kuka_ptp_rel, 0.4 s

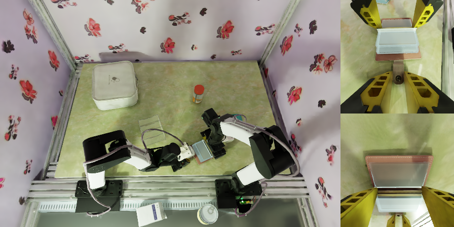R joints 26 86 40 -44 -2 93, 190 -204 20, -2 4 -100, -92 -40 1, 84. L joints -72 107 35 31 -1 -1, 140 -84 13, 27 -71 -65, -93 -36 0, 20. Camera -170 0 972, 50 -1 -87, -1 -100 0

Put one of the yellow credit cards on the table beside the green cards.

R: PTP_REL {A1 -1.18, A2 -0.08, A3 0.14, A4 -0.32, A5 0.06, A6 -1.12}
R: GRIP(81.5)
L: GRIP(16.1)
